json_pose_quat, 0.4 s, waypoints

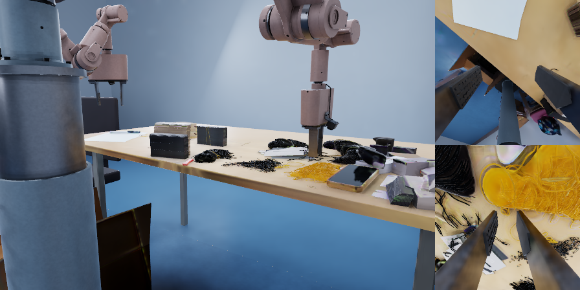R 605 -351 43, 5 0 -100, -100 2 -5, 27. L 433 425 175, 3 1 -100, 69 -72 1, 82. Camera -251 -643 216, 78 60 -18, 61 -79 0
{"right": {"position": [0.605, -0.351, 0.043], "rotation": [0.020, -0.700, 0.713, -0.017], "gripper": 0.027}, "left": {"position": [0.433, 0.425, 0.175], "rotation": [0.001, 0.929, 0.371, 0.014], "gripper": 0.082}}

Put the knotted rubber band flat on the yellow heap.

{"right": {"position": [0.612, -0.346, 0.029], "rotation": [0.021, -0.696, 0.717, -0.016], "gripper": 0.028}, "left": {"position": [0.433, 0.426, 0.175], "rotation": [0.002, 0.929, 0.371, 0.014]}}
